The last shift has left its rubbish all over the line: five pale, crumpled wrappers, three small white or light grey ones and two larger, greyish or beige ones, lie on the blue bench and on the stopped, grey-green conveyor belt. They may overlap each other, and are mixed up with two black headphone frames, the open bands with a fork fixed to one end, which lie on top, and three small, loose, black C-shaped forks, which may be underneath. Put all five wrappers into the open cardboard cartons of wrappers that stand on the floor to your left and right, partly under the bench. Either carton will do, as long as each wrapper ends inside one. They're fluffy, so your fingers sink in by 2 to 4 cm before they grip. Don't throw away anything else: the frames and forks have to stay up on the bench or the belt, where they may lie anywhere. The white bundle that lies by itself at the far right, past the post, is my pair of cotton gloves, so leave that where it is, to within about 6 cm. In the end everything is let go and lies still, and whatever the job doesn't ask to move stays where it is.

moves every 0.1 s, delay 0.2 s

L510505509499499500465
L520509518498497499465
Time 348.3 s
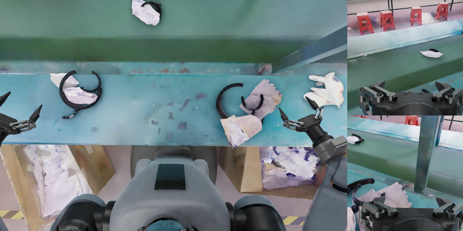C592 R608735255470559575593500538103e595685116 L385695259532557576592501460104e388669118

L529510522498498499473e486490509
L529510523499498500491e483483510
L529514521497499500500
L529514520497499499500
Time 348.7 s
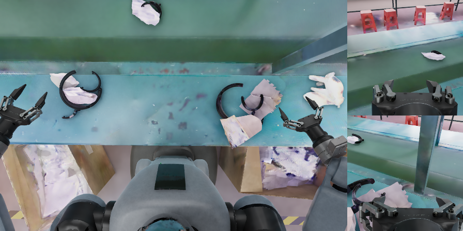C592 R608735255470559575593500538103e595685116 L392698267528558576594500465069e385668121

L528511522498498499500e479490520
L528511522498498499500e477485523
L528513520497498499500
L527513520498497499500
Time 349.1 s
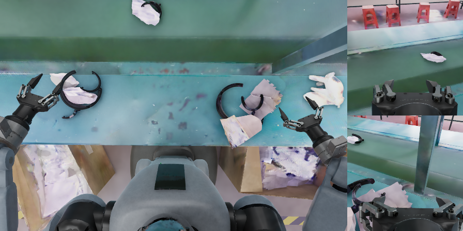C592 R608735255470559575593500538103e595685116 L403703276526560575595498469069e376665129

L528511521498497499500e474482536
L528511521497497499500e472474542
Re503495499 L527514520496497500500
Re503495499 L527513520496496499500
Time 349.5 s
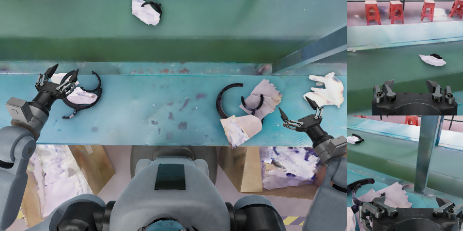C592 R608735255470559575593500538103e595685116 L414708285523562575597495475069e367660143

L527512521496495499500
L525511522496495499500
R491500500495506498460 L524512522496494499500
R482501500489511495460 L522512522495493499500
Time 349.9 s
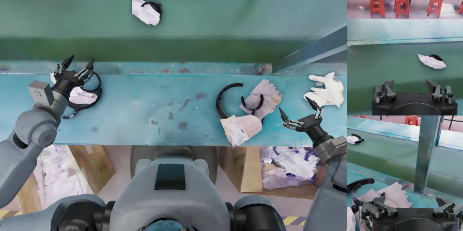C592 R608735255470559575593500538103e595684116 L427713295518567572598492483069e359651170

R471497501489511495460 L524513521494493499500
R470496502489512495476e530458502 L522512523495491499500
R471496503489512495488e560422516 L522513522494491499500
R469504497486512493500e571415539 L522512523493491498500
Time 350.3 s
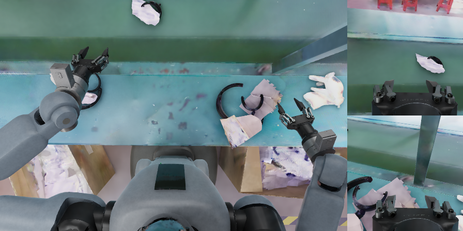C592 R603736256486571569598499521058e597682116 L436717303512571569599489494069e359643195

R462505496483511496500e570427564 L521511525494489498500e523495560
R456505496481509499500e565447582 L521511525494488498500e526499556
R454505496479506502500e553467590 L523512524492488498500
R456504497479505504500e539479590 L521511526492487498500
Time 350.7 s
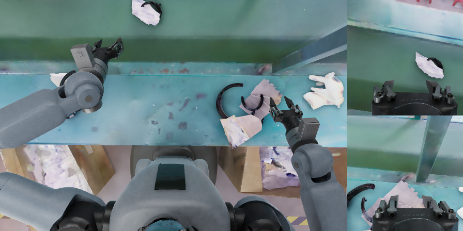C592 R592735258500583556600498502050e621657133 L448723312504579561598486512069e370637224

R461501499480504504500e527483586 L521510527493487498500
R465499501483503504500e517485578 L520511525492487498500
R470498500488502502500 L521511526492487497500
R471500496490501501500 L520511527493486497500e533521532
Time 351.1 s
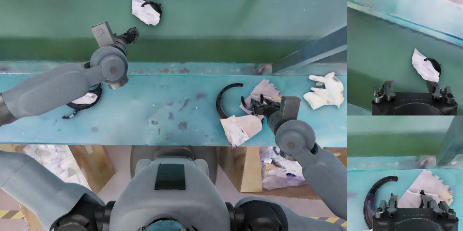C592 R576737257496594533600506496050e634649161 L457728319497585552595486529069e383638241

R469500491493498501500 L519513526493486498500e533527528
R470500489495497501500 L520517524492487497500
R469502484496498499500 L516519525493488497500
R469503483498499496500 L512521525494489498500
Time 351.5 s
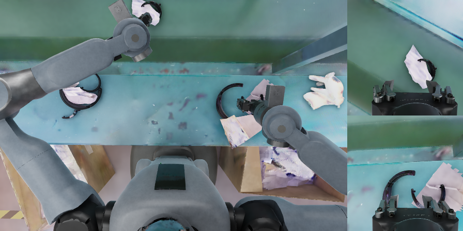C592 R562737254493598520600508495050e636644185 L469734329491592539586487549069e399645255

R480503487499498497500 L504514515497493499500e517525508
R483508491499498497500 L501515511498496500500e510527503
R483512494499501496500 L502520510497496499500
R482511492499499496500 L503520510498496499500
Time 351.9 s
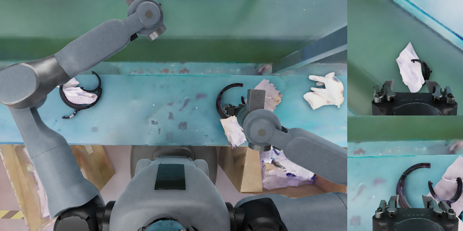C592 R553738251497598519600504495050e634641198 L472739336489594534581489558069e409652260

R491507494 L500510507
R496509497 L498509504
R498511499e494496513 L499511504
R498511499e494496513 L499512503e504513500
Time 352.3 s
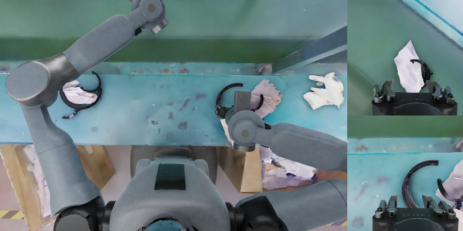C592 R548741250500598519600500496050e630640211 L473745339489594531579489561069e413657261

R500508501 L498510503e504512500
R499508501499501499500 L499508501
R499507499 L499506502
R500506499 L500505502
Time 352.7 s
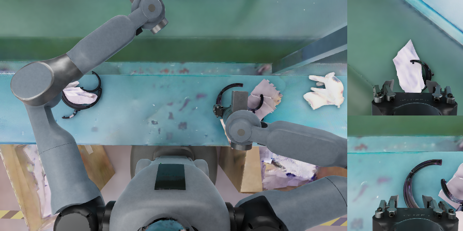C592 R547745250501598518600500495050e629640215 L473749340489594531578489561069e413660261

R500506499 L500505502
R500506500 L499506502
R500506500 L499506502
R500504499 L499504501
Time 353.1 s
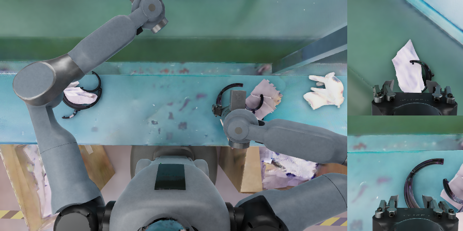C592 R546747250501598518600500495050e628640217 L473751341489594531578489561069e414661261

R500502499
hold
hold
hold
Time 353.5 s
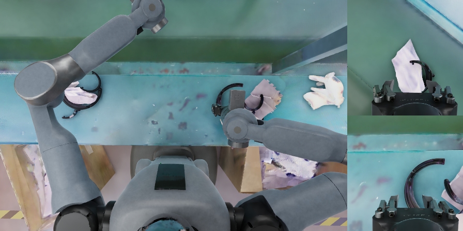C592 R546748250501598518600500495050e627641218 L473752342489594531578489561069e415662261

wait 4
R501510500 L498507502499499500500
R501520502499500500500 L497515504
R502523501 L496519504
R502521503 L495518504
R501520503 L496516505
R501520503 L496515505
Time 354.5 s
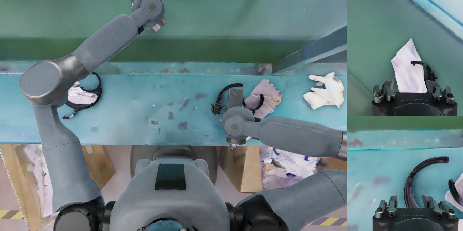C592 R546755251501599517600500495050e626643221 L472758343489595530578489562069e417664261

R501521503 L497516504
R501521503 L497516505
R501512502500500500460 L497510503500500501460
R501504501500500500460 L497503501500500501460
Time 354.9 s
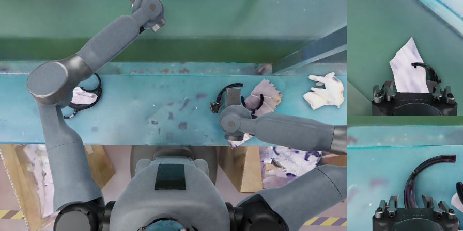C592 R546764252501599517600500495050e624646225 L471765345489595530578489562069e419667261

R500500500500500500462 L500499500500500500460
R500500500500500500480 L500500499499500500460
R500500500500500500482 L500501499499500500460
R500500500500500500482 L500501499500499500460
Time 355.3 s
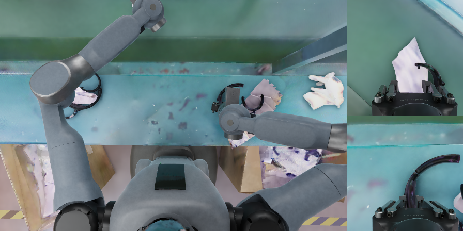C592 R547765253501599516600500495019e623647225 L470766346488594531578490561048e420668261

R500500500500500500482 L500501498500499500460
R494498508 L491499490
R488496516 L482497482
R486487521 L480486480
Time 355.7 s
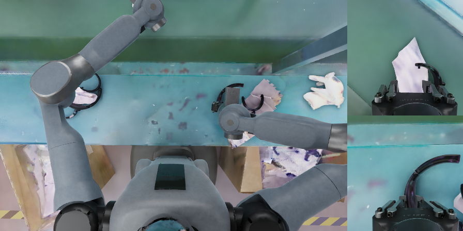C592 R546765253501599516600500495019e623647226 L470766345488594531578490562048e418668261

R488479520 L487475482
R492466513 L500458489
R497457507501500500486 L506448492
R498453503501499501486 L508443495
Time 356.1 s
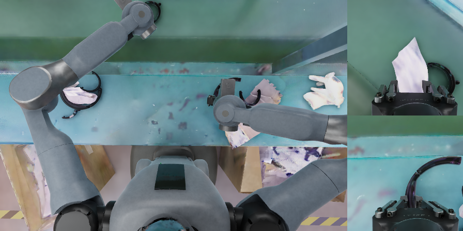C592 R542759259502599516600499494015e620644230 L462760338487595529578491563048e408664258

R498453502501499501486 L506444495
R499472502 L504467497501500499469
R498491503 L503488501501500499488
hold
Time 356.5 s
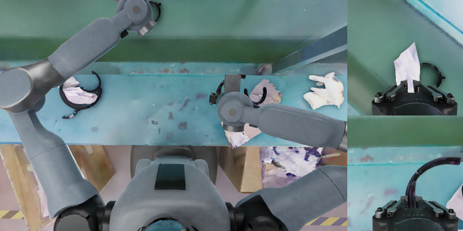C592 R541742260501599516600500494014e623638226 L464739335488595530578491562007e404656257

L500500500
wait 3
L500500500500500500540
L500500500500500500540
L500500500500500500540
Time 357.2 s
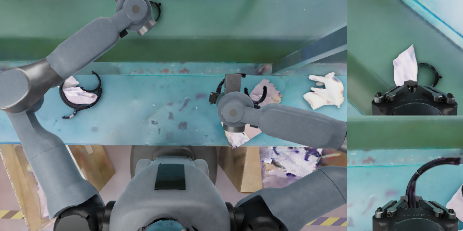C592 R541741261501599516600500495014e623637225 L464738335488595530578490562004e404655257

L500500500500500500540
L500500500500500500540
L500500500500500500532
L500500500500500500517
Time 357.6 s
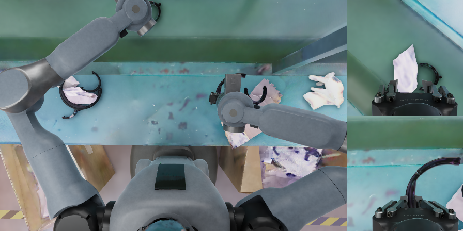C592 R541741260501599516600500495014e623637225 L464738335488595530578490562060e404655257

L500500500500500500506
hold
hold
hold
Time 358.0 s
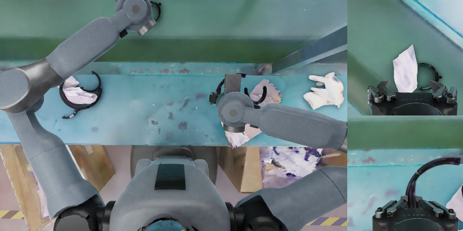C592 R541741260501599516600500495014e623637225 L464738335488595530578490562084e404655257

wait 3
L497511500
L494522500
L492528501
L493526504500501500500
L495523506
L496522506
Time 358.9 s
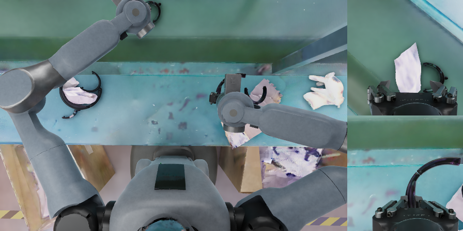C592 R541741260501599516600500495014e623637225 L462746336488595530578490562084e404658257

L497522507
L497522507
L496522507
L496521507
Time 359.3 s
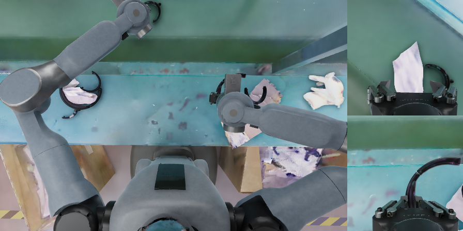C592 R541741260501599516600500495014e623637225 L461756338489595530578490561084e406663257

L495521507
L496522507
L497513505500500500460
L498504502500500500460
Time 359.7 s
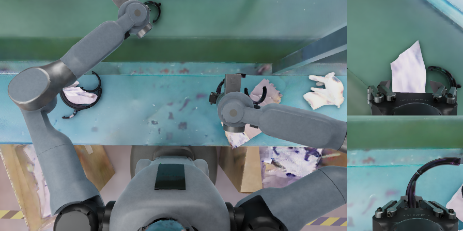C592 R541741260501599516600500495014e623637225 L460764341489595530578490561084e408666257

L499499502501500500460
L500499501501500500460
L501499501500500500460
L501499501500500500460
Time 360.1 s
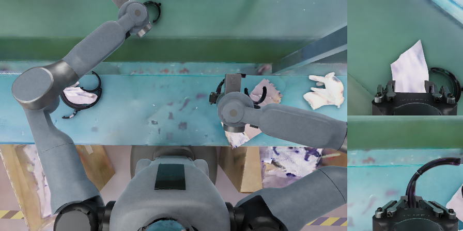C592 R541741260501599516600500495014e623637225 L459766342489595530578490561058e409667257

L501486498
L502472496
L505457496
L506452494
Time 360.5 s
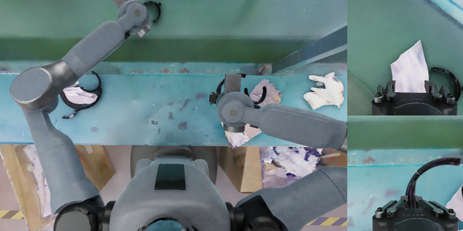C592 R541741260501599516600500495014e623637225 L459761341488595530578490562058e407664257

L506449493
L506448492
L505469496
L503490500
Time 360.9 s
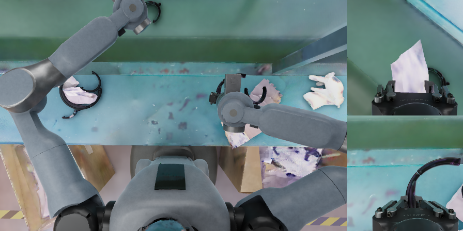C592 R541741260501599516600500495014e623637225 L460741337488595530578490562058e404657257

L500502498
L500502498
L500502498
hold
hold
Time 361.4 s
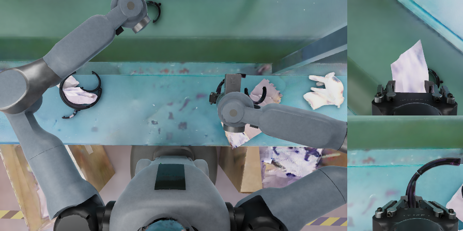C592 R541741260501599516600500495014e623637225 L461739338489595531578489561058e402655256

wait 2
R491501499 L491500488
R481502498 L482500477
R478502498 L479500474499499500490
R478502498 L482499473
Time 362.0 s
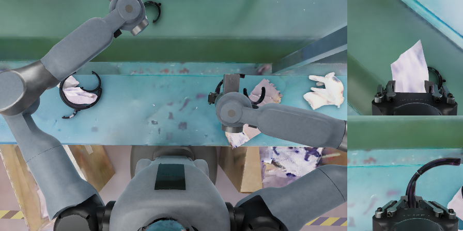C592 R539741260501599516600500495014e621637228 L458739334489595530578490562058e399655255

R477502498 L481499472
R477502498 L480499472
R478502499 L481499473500500501490
R477502498 L481499472
